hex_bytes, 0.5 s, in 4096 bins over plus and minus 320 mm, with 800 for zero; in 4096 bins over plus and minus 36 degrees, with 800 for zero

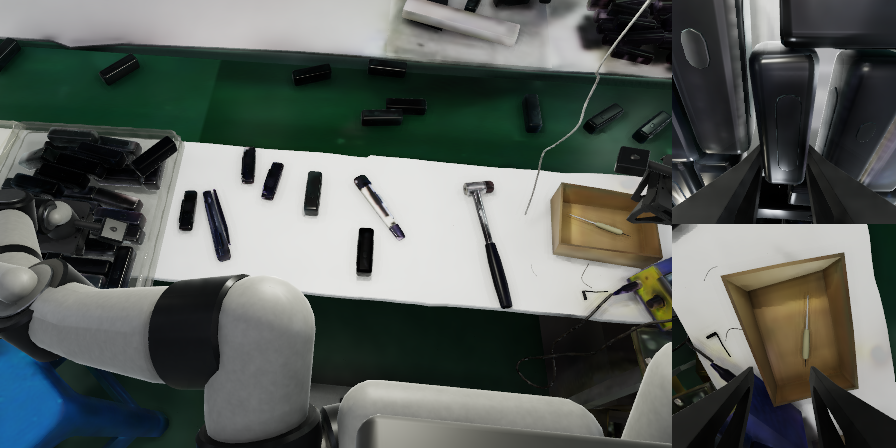R 534 723 392, -18 98 10, 42 -1 91, 44. L -503 833 369, -14 99 1, -7 0 -100, 33. Camera 878, 0 90 45, 100 0 0

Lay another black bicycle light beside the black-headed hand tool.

8008008008008008007F37D27F47CC800800800CDC
